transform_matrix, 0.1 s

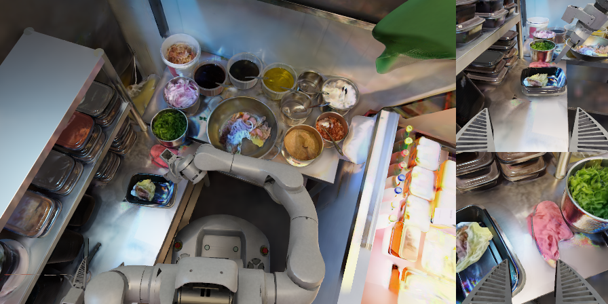R 426 218 135, 24 37 -90, 81 -59 -3, 65. L 39 386 278, 82 -7 -57, -9 -100 0, 119. Camera 53 -45 1407, 34 2 -94, 5 -100 0
right matrix: 0.541 0.806 0.240 0.426 0.715 -0.591 0.374 0.218 0.443 -0.031 -0.896 0.135; gripper: 0.065
left matrix: 0.566 -0.090 0.820 0.039 -0.054 -0.996 -0.072 0.386 0.823 -0.004 -0.568 0.278; gripper: 0.119

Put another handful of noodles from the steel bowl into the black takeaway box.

right matrix: 0.635 0.727 0.263 0.441 0.646 -0.686 0.336 0.193 0.424 -0.043 -0.905 0.134; gripper: 0.066
left matrix: 0.566 -0.090 0.819 0.039 -0.055 -0.996 -0.072 0.386 0.822 -0.004 -0.569 0.278
